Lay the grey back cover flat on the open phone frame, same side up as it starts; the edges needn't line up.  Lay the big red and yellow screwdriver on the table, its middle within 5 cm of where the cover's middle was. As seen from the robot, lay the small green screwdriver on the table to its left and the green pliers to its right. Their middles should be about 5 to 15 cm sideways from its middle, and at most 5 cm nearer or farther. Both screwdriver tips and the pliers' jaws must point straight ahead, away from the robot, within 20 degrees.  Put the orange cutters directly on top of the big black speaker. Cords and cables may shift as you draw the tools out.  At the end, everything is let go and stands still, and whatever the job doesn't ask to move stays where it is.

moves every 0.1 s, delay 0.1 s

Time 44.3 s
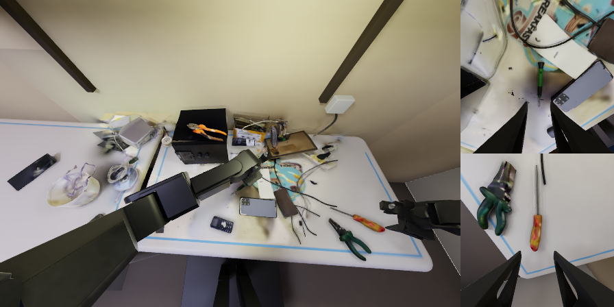C559 R645644262498600501542500591054e645522240 L515646305504600504560501420037e441595273

R502534498499505498500 L504542496496501505500e516495511
R503531497499504498500 L503531501500502504500
R505526498499503498500 L503522502
R504522499 L505517500
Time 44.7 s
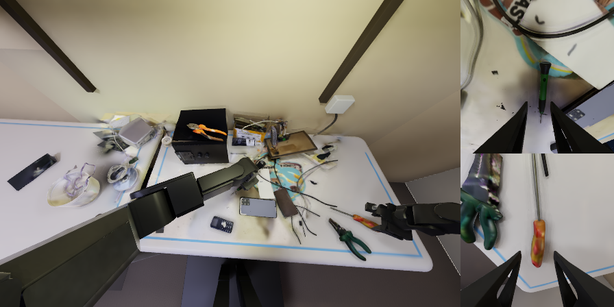C559 R645656262500600500547500588054e643531245 L514660304499600501560501420037e443594274

R503517500 L507510499
R503515500 L507506497
R502509500500500500487 L507503497500501500490e506496506
R502505500500500499487 L507501497499501500490e505496506
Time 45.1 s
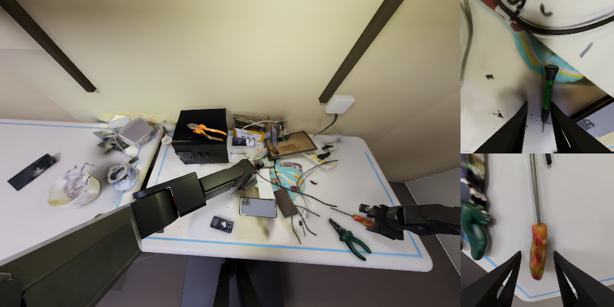C559 R645661262500600500547500588048e641536247 L515664303500600499560500420032e445594275

R502501500500500499493 L505499501501502501495
L504500501
L505500500
L505499499
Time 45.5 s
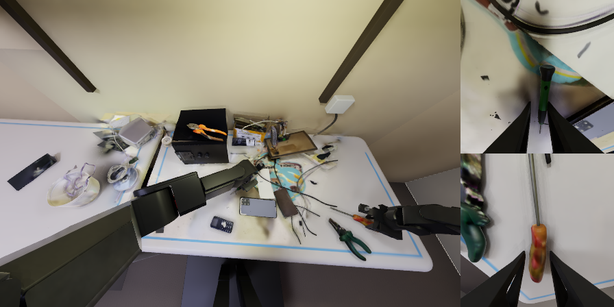C559 R645661262500600501547499588040e641537248 L515664303499600500560500420026e445594275

R501501500499500500474 L505499499500501500474
R500501500499500500474 L504499499500501499474
R500500502500500500486 L500499501500500500489
R500500502500500500487 L497499502500500500489
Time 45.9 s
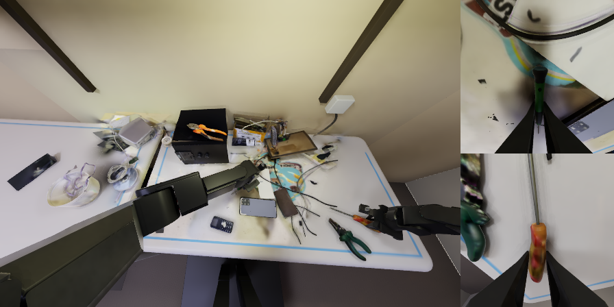C559 R645661262500600500547500588028e641537248 L517663303499600500559500419013e446594276

R499500502500500500487 L498500501500500500489
R500500502500500500487 L497499502
L498499501
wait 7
R499490502 L500488500
R499480502 L500476500
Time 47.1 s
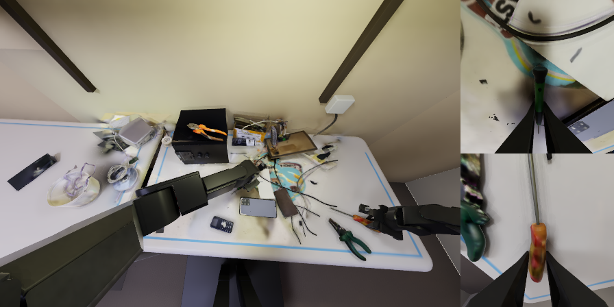C559 R646661262501600500547500588028e642535247 L516663303498600499558500419013e445593277

R498469501500502501490 L502467501501512498490
R500459506502504501490 L497467503502523498490
R493461509503506501490 L479476501502530500490e469471529
R481465513503507502490 L466486495501534501490e462467528
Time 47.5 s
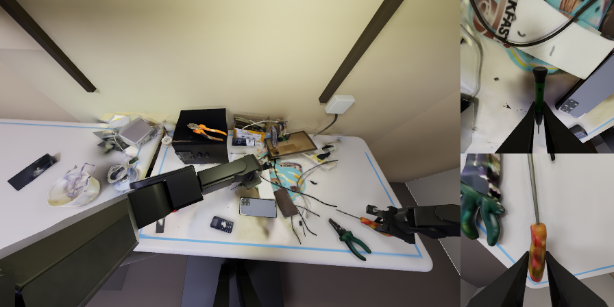C559 R646651258502600496552502586028e643529244 L517651302501600498534498406013e439587282

R464474515503506503490 L449494494502536502490
R456479517504506503490 L445498489500535501490
R444485516503507504490 L448499487500535501490
R439487516503507504490 L452498489501535501490
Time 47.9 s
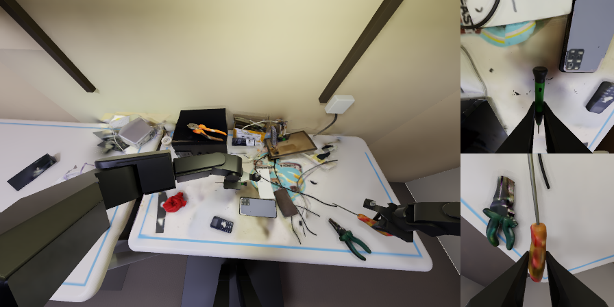C559 R633645260503600496562501578028e644524242 L497650298500600499480499402013e424575290

R433490517503506505490 L454497490501536501490
R428493516502506506490 L452497488501536502490
R424494515502506507490 L450498486501535502490
R427493514502506506490 L452497483500535501490
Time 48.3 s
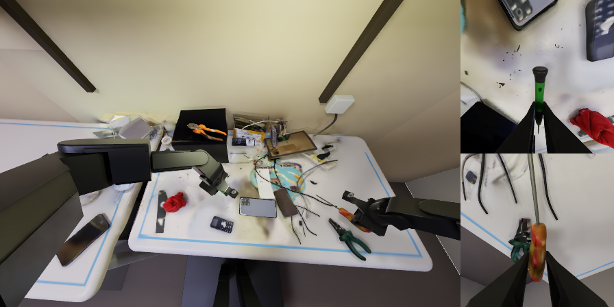C559 R612644265502600498572500570028e643529244 L479650295500600502432501427013e413563293

R430493511501506506490e494528507 L450498481499535501490
R428494509501507506490e491533507 L448499480499535501490
R428493508501508506490 L459503484498533501490
R428491509501506507490 L472507488498531501490
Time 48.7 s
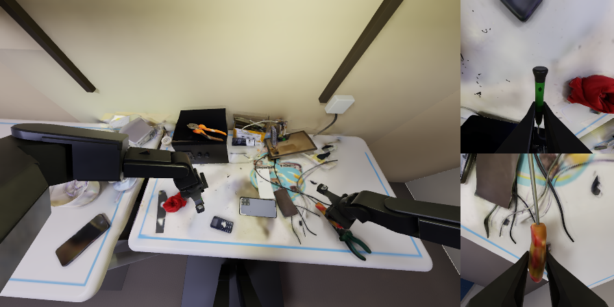C559 R589644269501600498580500560028e639542249 L459651290500600501405500470013e407554294

R430491510501506506490 L488513498499525501490
R432492508501507505490 L497517501499520502490e514504507
R431492509501507506490 L504519505500513501490e511515500
R432492508501507506490 L502520500498502500490
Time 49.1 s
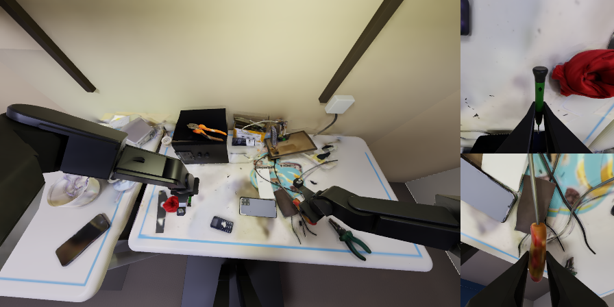C559 R566644272499600497587503549028e629559256 L456656292499600502400499499013e409550298

R434492510502507505490e463546513 L500518500
R434492509501507505490e458545512 L501514504
R434493508500508506490 L502511501e500514492
R438494511502508504490 L500510496e497515489
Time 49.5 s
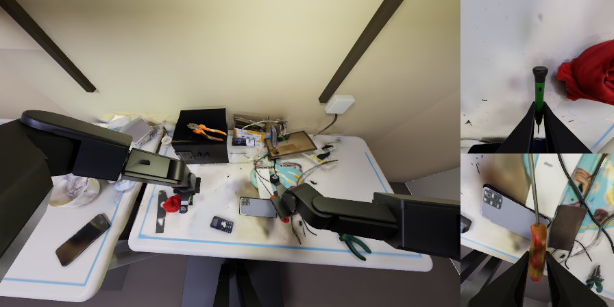C559 R541643274495600497592506538028e612576263 L456660295499600502400499501013e410553297

R443496513502508502490 L502507491498498499514
R443498511500507502490 L500503497500500500511
R444497516502508501490 L500501501501500500516
R444496518503508501490 L500500500500500500508
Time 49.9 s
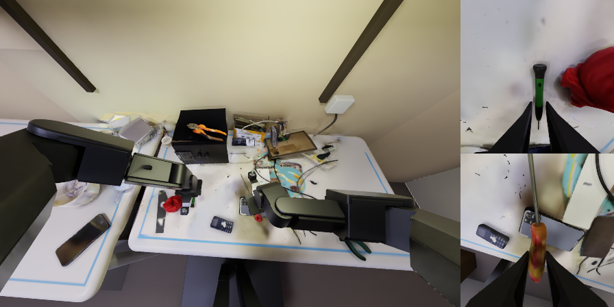C559 R518643276493600497597508524028e591588270 L457662292500600501400500501025e409556295

R443497516502508501490 L500488499500500500505e490499494
R445497516501508501490 L500477499e486493494
R446498516501508500490e443502516 L495461491499497498500
R448498518502509500490e444499512 L488450487498497498500
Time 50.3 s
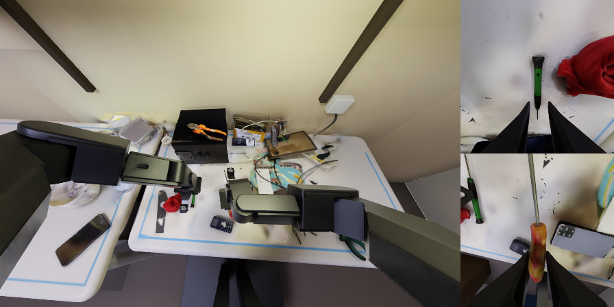C559 R495642279491600497599510512028e568593275 L455655291498600500400498500029e403553292

R457506519502508500490 L471449487500487498500
R468513517501508500490 L458455480501477498500
R485522516500510500490 L447466469499473498500
R492527509498508500490 L445472464498474499500
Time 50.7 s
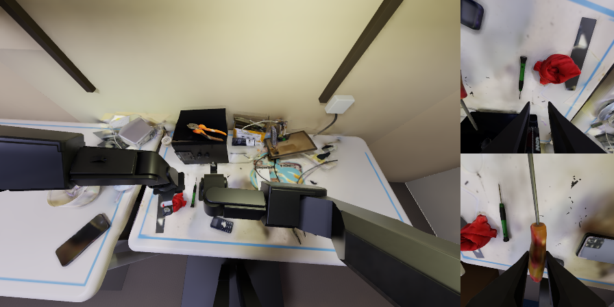C559 R480646286490599503599510504028e553595273 L440637286500600501404500472029e386542279

R499525507497507500490 L451475472500478499500
R501521510498506500490 L458478476500481499500
R502517509499504500490 L468484480499485500500
R502515506499503500490e497506486 L478489485499490500500
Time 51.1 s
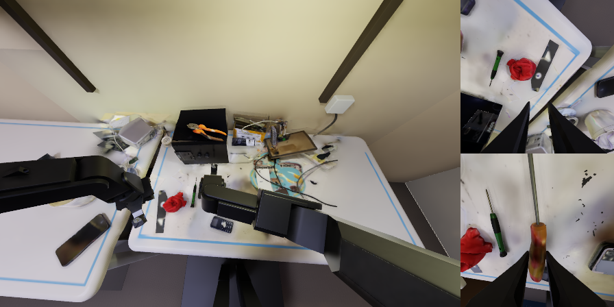C559 R480656288490600501599510498028e550599267 L421629277498600501416499446029e372532260

R501513505e497505488 L492494492499495499500
R501512504 L499497494
R501506504 L501499495
R501501504 L501499495
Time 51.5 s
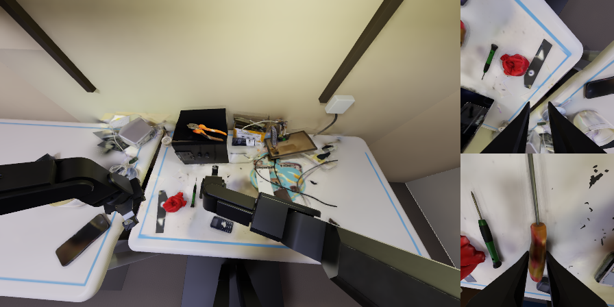C559 R480660289491600501600509497028e549600263 L419628276499600501418500443029e369529256

R499499503 L501499495
R499498503 L501499495
R499498502 L500499496
R499498502 L499499498
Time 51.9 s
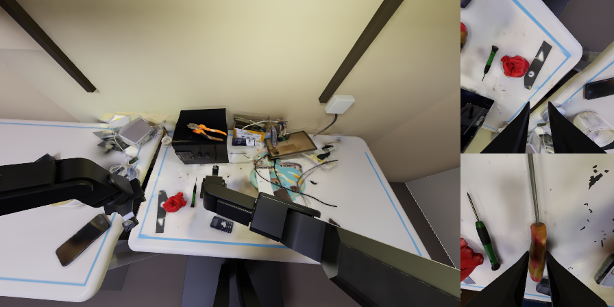C559 R480661289491600501600509497028e549600263 L419628275499600500418499443029e369529256

R499498502
R499498501
hold
hold
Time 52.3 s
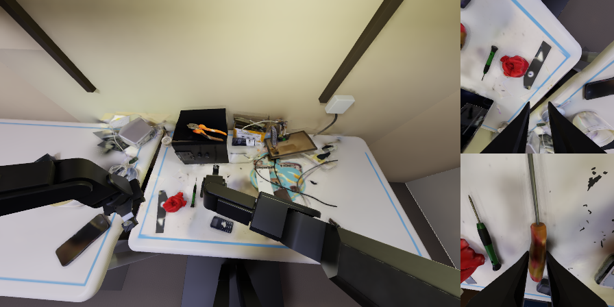C559 R480660289490600501599510496028e549600263 L419627275499600500418499443029e369529256

R499500500
R499501500
R500501499500500500514
R501501500500500500510
R501501500500500499507
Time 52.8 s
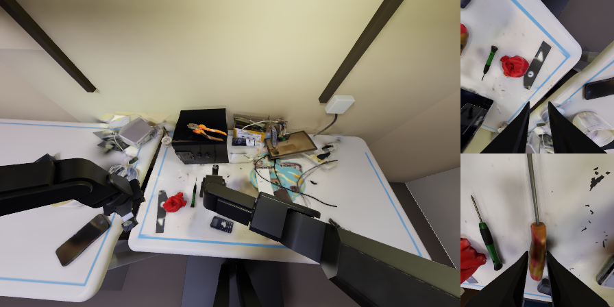C559 R480660289489599501599511496034e549600263 L419627275499600500418499443029e369529256

hold
hold
R503502500
R503501500500500499507
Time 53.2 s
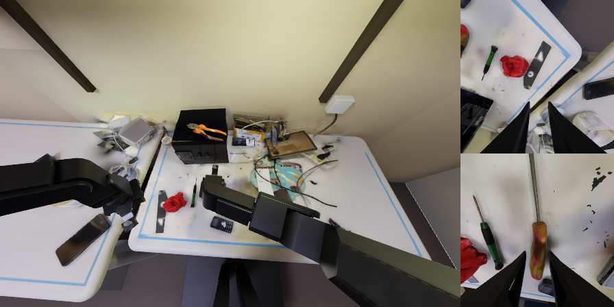C559 R479660289489599501599511496037e549600263 L419627275499600500418499443029e369529255

R502500500500500500507
R502488501500500500507
R502476500
R505461501503497501505
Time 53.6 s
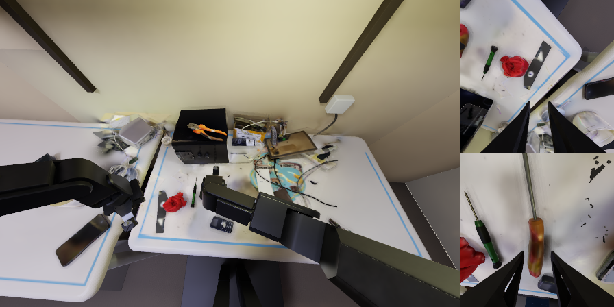C559 R480658286491600496599509494046e550599265 L419627275499600500418499443029e369529255

R514452507505497502500
R534463501506493502506
R548476493506490502505
R561487484505490500506
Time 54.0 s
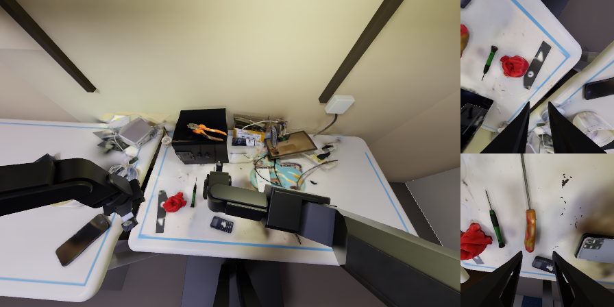C559 R488646286490600500600510499051e559596271 L419627275499600500418499443029e369529255

R564490483505490500500
R561490479503489502506
R562492477503490502500
R563493473502491501506
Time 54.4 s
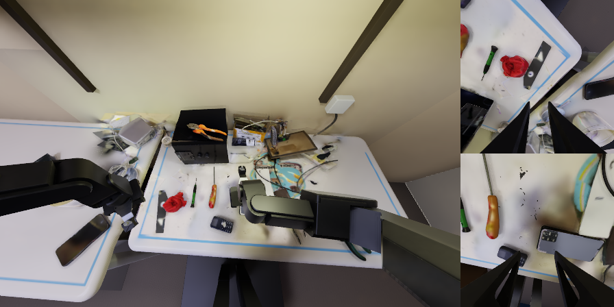C559 R517645279491599505598508515059e589591265 L419627275499600500418499443029e369529255

R563491476502492501500
R563489480502493501506
R565490479502493500500
R564491479503492500506e561455458
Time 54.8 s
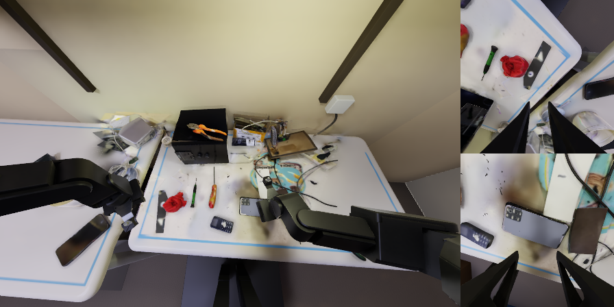C559 R542644270491599508596507528065e614580252 L419627275499600500418499443029e369529255

R565491479502492500500e557447460
R566492479502494500506
R567490483504493498500
R567491481503492498505
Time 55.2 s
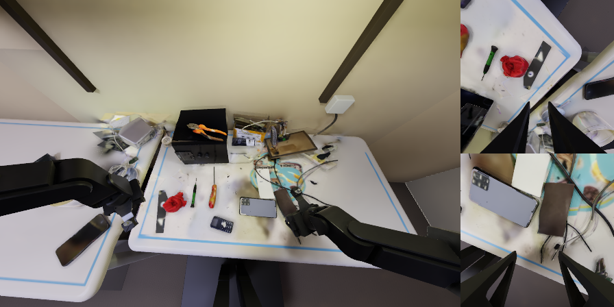C559 R567643262489599512591506540072e634559239 L419627275499600500418499443029e369529255

R565492480502492498500
R571495481502493496506
R574497481502493496505
R576498480501493495506
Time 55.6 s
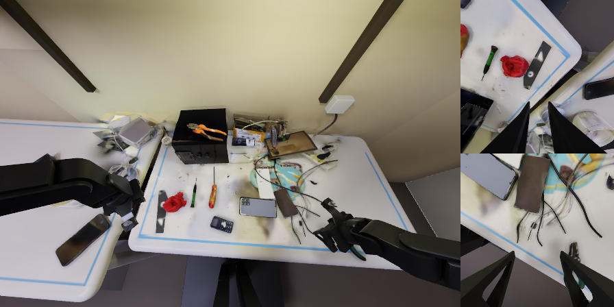C559 R589640255484598515585506552078e643536235 L419627275499600500418499443029e369529255

R576498478501493494500
R568499479500494495505
R562499478499494495500
R549499485501495496500
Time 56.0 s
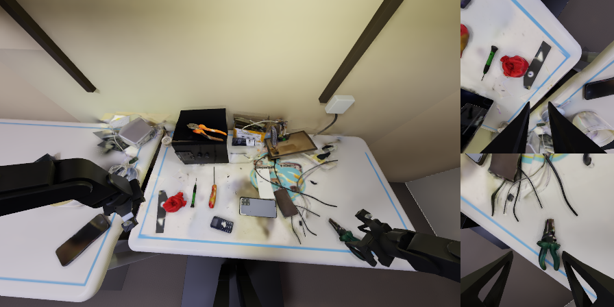C559 R610640249484597517581503559083e645522235 L419627275499600500418499443029e369529255

R538499486499497496500
R521499490499498497500
R510498495
R504497496
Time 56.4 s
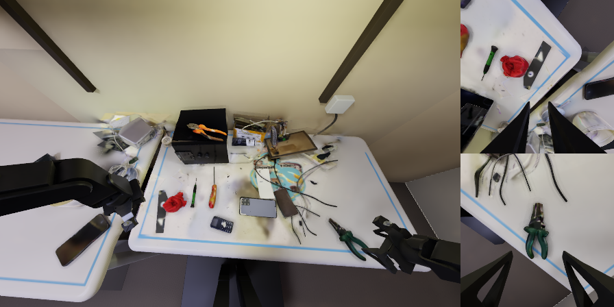C559 R621640246486598517578500562083e646518235 L419627275499600500418499443029e369529255

R504497496
R504497496
R503498496
R501499498
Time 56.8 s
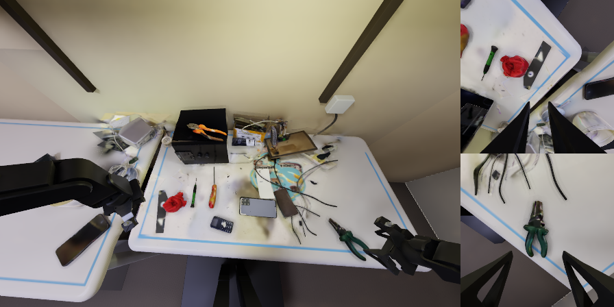C559 R622640245487598517578500562083e646518235 L419627275499600500418499443029e369529255

hold
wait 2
R500510499496500498500
R500522498492501495500
R498536504492501493500
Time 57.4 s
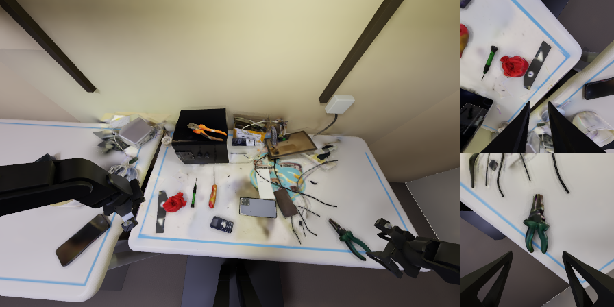C559 R625643241493599508578500562083e645521235 L419627275499600500418499443029e369529255

R492545509491501493500
R493539516497501496500
R496531518
R500522513
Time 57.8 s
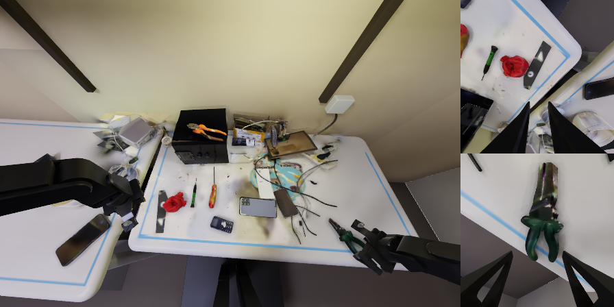C559 R622657240500600497578502562083e644534234 L419627275499600500418499443029e369529255

R501518513
R496511513502501501492
R495505513502501501492
R496502513503501500495
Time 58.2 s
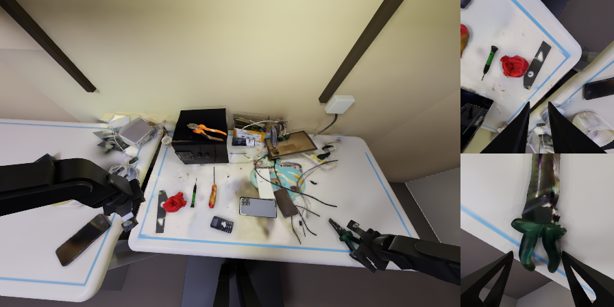C559 R624662240501600497578501562076e643539234 L419627275499600500418499443029e369529255

R495502512
R494502511
R493502510
R494501510502500501474
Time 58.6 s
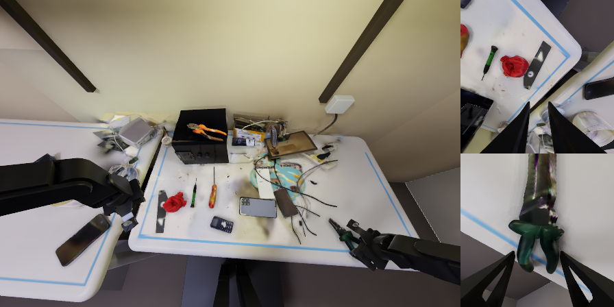C559 R623662241501600499579500562076e643539234 L419627275499600500418499443029e369529255

R497500507501500501474
R499500505501500501483
R500500504501501500484
R500500503500501500484
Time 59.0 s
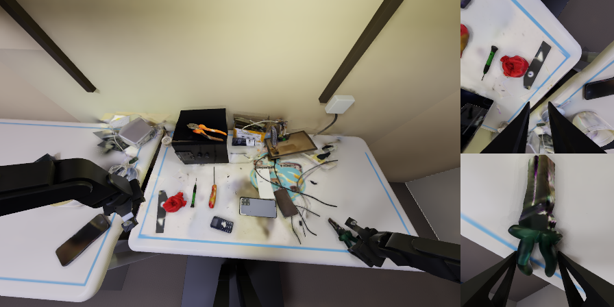C559 R623662242500600499579501562066e643540234 L419627275499600500418499443029e369529255

R500500502
hold
hold
hold
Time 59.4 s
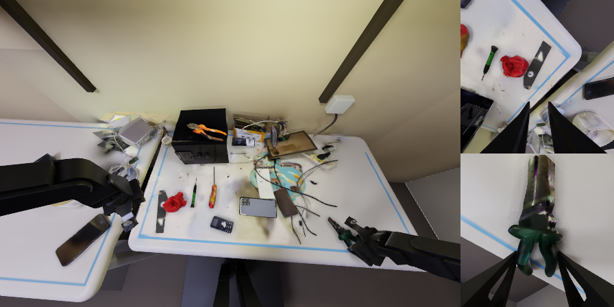C559 R623662243500600499579500562066e643537235 L419627275499600500418499443029e369529255

R500488500
R500476500
R498461500500501500490
R500451499500503500490
R485458501499505501490
R469468504499505502490
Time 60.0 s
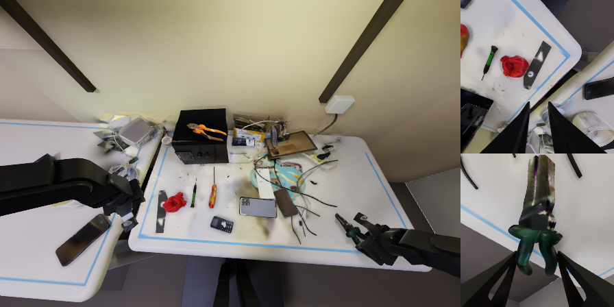C559 R624650245503600501582498558066e645530235 L419627275499600500418499443029e369529255

R444482511500505504490
R430489516499506504490
R419495523501507506490
R415494525502506508490
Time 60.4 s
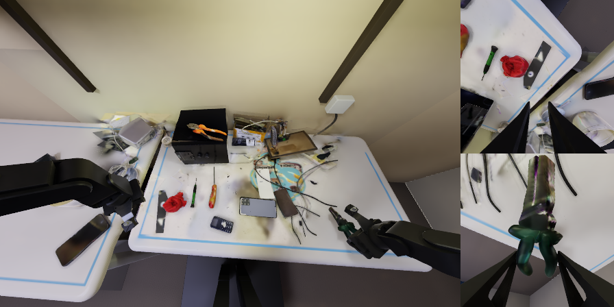C559 R605645252506600499588496547066e643535236 L419627275499600500418499443029e369529255

R420493522501506506490
R425493525502506505490
R422493525502506506490e473561506
R424492524501506505490e466562510
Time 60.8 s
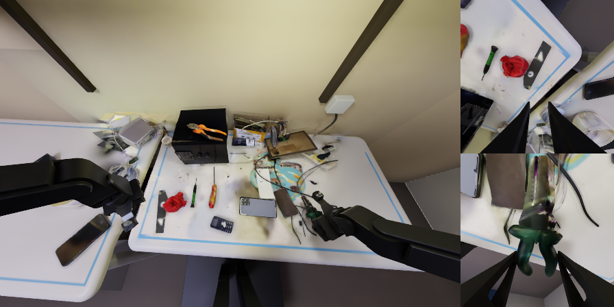C559 R579645262505600499593496537066e635557239 L419627275499600500418499443029e369529255

R425494522501508505490
R427494522501506504490
R429495520500505504490
R433499519500506503490
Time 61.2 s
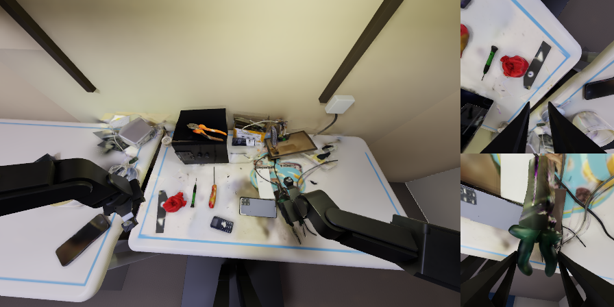C559 R551642273501600500597499524066e617579248 L419627275499600500418499443029e369529255

R436501519500506501490
R436501520499506500490e439521548
R436501520499505500490e437512551
R438501523500504500490
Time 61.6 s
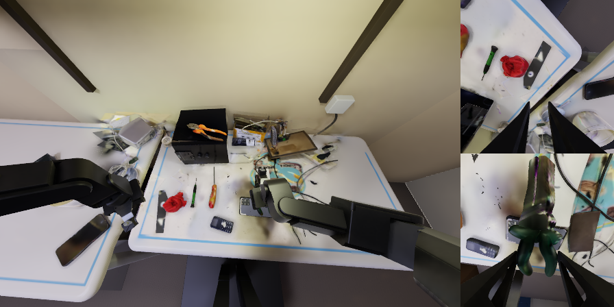C559 R525642282500600500599500512066e593590263 L419627275499600500418499443029e369529255

R440504520500506500490
R442506518500506499490e436501530
R457516518500506498490e451501517
R472523520501505498490
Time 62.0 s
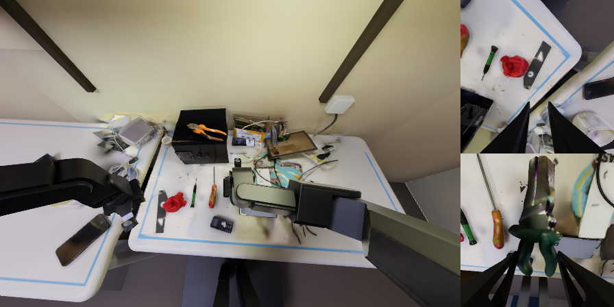C559 R501644291498600501600502504066e571593274 L419627275499600500418499443029e369529255

R493533512498507498490
R503538501496506498490
R505532494496504498490
R502523495497502499490
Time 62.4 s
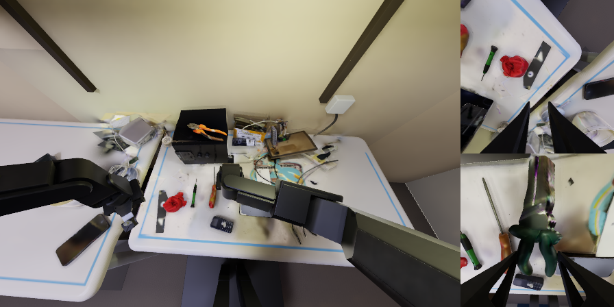C559 R500655298501600502600499496066e563596272 L419627275499600500418499443029e369529255

R499517497
R499517496
R501513492
R500507490
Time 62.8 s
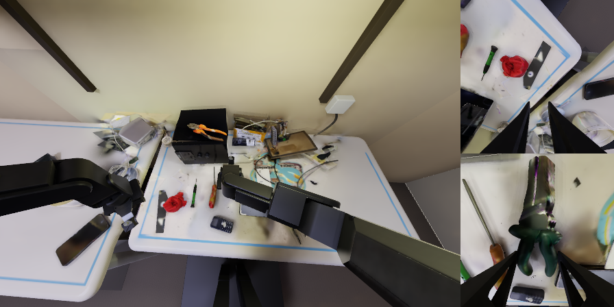C559 R500660300501600501600499496066e562597269 L419627275499600500418499443029e369529255

R498503492
R498502492
R498502492
R498502492
R498501493
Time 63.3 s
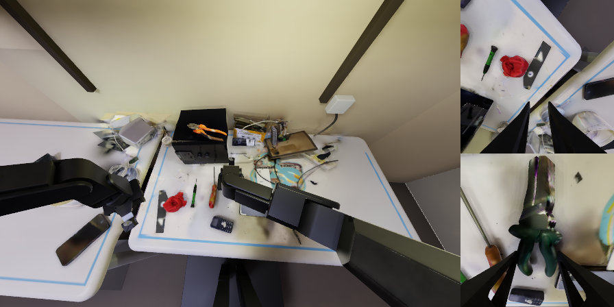C559 R500661299501600501600499496066e562598269 L419627275499600500418499443029e369529255

R499500496
R499499498
hold
hold
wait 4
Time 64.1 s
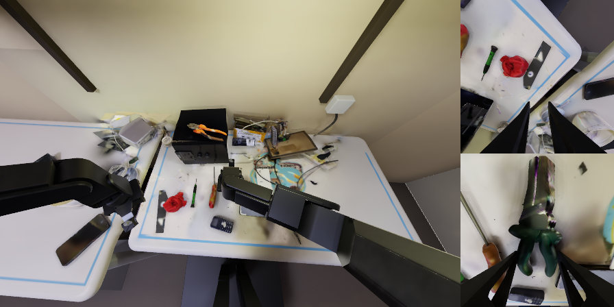C559 R500661297501600500600499496066e562598268 L419627275499600500418499443029e369529255

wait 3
R500501500
R500502500
R501502500500500500514
R501501501500501500509
